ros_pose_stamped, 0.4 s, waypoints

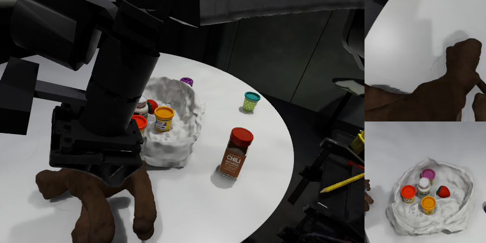R 404 339 90, 22 29 -93, 88 -47 6, 39. Camera 213 468 348, 45 -69 -57, -78 -62 13
pose: {position: {x: 0.4038, y: 0.3392, z: 0.0897}, orientation: {x: -0.841, y: -0.509, z: -0.170, w: 0.067}}
gripper: {position: 0.0391}

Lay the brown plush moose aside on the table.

pose: {position: {x: 0.4096, y: 0.3435, z: 0.0833}, orientation: {x: -0.835, y: -0.512, z: -0.190, w: 0.067}}
gripper: {position: 0.0000}
